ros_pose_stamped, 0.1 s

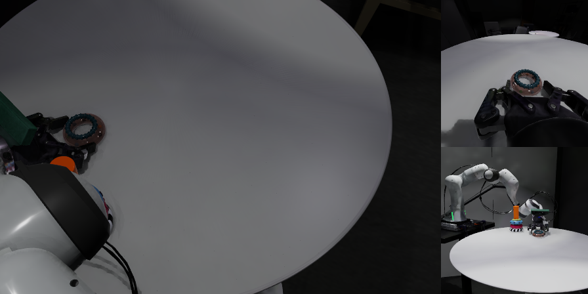R 756 25 14, 37 -83 -41, -91 -41 0, 88. Camera -2 -7 938, 55 -19 -81, -34 -94 -1
pose: {position: {x: 0.7561, y: 0.0255, z: 0.0142}, orientation: {x: 0.706, y: -0.457, z: 0.454, w: 0.295}}
gripper: {position: 0.0878}

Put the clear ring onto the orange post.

pose: {position: {x: 0.7612, y: 0.0142, z: 0.0123}, orientation: {x: 0.710, y: -0.454, z: 0.451, w: 0.292}}
gripper: {position: 0.0876}
